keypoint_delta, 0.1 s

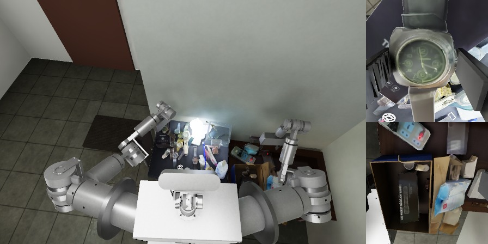R 559 1266 568, 1 100 -2, 100 -1 -4, 96. L -135 1358 761, 0 100 0, 65 0 76, 54. Camera 1486, 0 86 52, 100 0 0

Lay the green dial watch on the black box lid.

L490508519486499498513500507
